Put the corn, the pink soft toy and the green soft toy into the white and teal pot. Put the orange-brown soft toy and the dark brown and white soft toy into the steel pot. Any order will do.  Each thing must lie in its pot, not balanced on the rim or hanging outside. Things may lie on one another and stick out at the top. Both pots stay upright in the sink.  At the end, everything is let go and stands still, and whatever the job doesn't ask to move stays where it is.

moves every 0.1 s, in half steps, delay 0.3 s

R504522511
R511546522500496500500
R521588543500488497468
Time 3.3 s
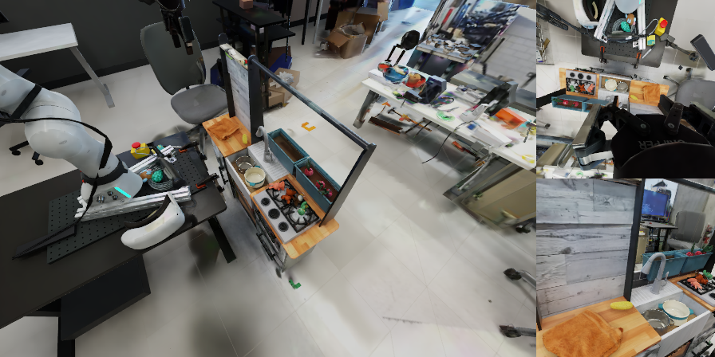C553 R422570445496600494433502574089e338504367

R527622561499482494468
R534648572498472493471
R538662576495466491481
R543666577496460489490
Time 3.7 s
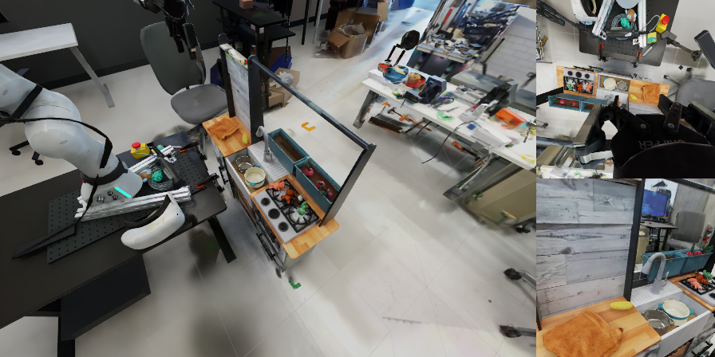C553 R423577448496600495431501572082e340504369

R543664580495456488500
R543662580496452486500
R543660580496450486500
R543660583497448487500
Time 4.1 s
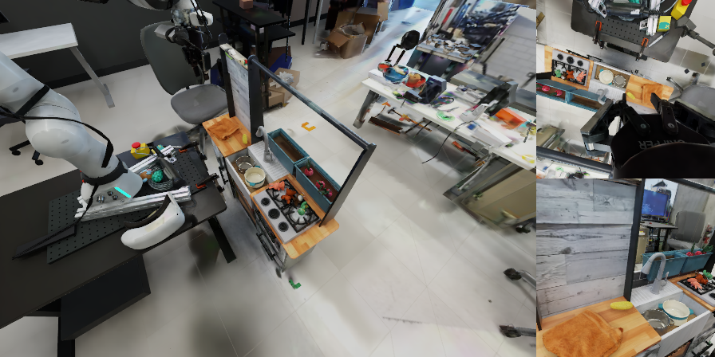C553 R428601459502600493421505561058e350505377

R543662583497446487500
R545662584497446487500
R548662586497448487500
R552664587497450487500
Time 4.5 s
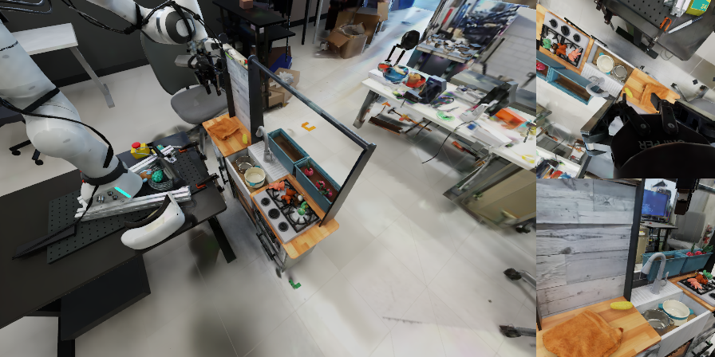C553 R433626470510599493409512540058e363509388

R556666586497450487500
R561672580496454489500
R562674575496456489500
R566674568499460489500
